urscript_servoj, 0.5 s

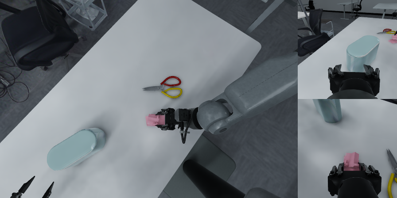R joints 22 42 -92 114 100 -19 31, 447 -62 46, 41 34 -85, 64 -77 0, 48. L joints -12 -49 85 -10 -84 -22 82, 629 418 126, 36 -73 -57, -90 -44 0, 81. Camera 444 -1 755, 14 -16 -98, -75 -66 0
servoj([0.3859, 0.7268, -1.6015, 1.9908, 1.7389, -0.3284, 0.5467]) # right
rq_move(117) # right
servoj([-0.2062, -0.8551, 1.4838, -0.1807, -1.4711, -0.3894, 1.4308]) # left
rq_move(24) # left

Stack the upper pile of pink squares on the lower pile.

servoj([0.3552, 0.7448, -1.6121, 1.9609, 1.7171, -0.3041, 0.5324]) # right
rq_move(128) # right
servoj([-0.2053, -0.8551, 1.4765, -0.1807, -1.4644, -0.3894, 1.4308]) # left
rq_move(26) # left
